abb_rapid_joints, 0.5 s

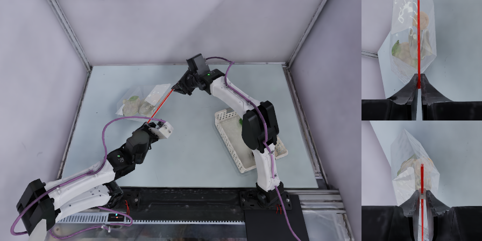R joints 33 123 109 -31 -10 71, 452 59 177, 51 52 -68, -35 -60 -72, 9. L joints -48 52 24 6 -35 36, 269 171 172, 93 -20 -29, -35 -61 -71, 2. Camera -171 9 958, 50 3 -86, 1 -100 -3
T_ROB_R: MoveAbsJ [33.0,122.9,109.2,-30.7,-9.7,71.4], vmax, fine, tool0;
T_ROB_R: g_MoveTo 8.8;
T_ROB_L: MoveAbsJ [-48.4,51.9,24.0,6.4,-34.8,36.4], vmax, fine, tool0;
T_ROB_L: g_MoveTo 2.3;

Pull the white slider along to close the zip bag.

T_ROB_R: MoveAbsJ [30.2,127.5,115.9,-33.1,-10.9,69.0], vmax, fine, tool0;
T_ROB_R: g_MoveTo 0.0;
T_ROB_L: MoveAbsJ [-48.1,52.0,23.8,5.9,-34.2,36.4], vmax, fine, tool0;
T_ROB_L: g_MoveTo 0.0;
